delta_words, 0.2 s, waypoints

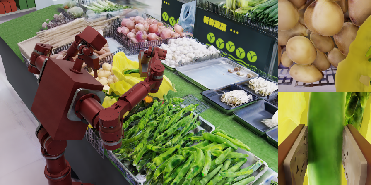R 9 1025 1740, -17 79 60, 8 61 -79, 20. L -308 1109 1848, 2 100 0, 58 -1 -82, 74. Camera 1295, 0 56 83, 100 0 0

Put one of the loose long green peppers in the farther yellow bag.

R right 1 down 5 away 10 tipaway 1 cw 2 tipleft 1 close 12 L right 0
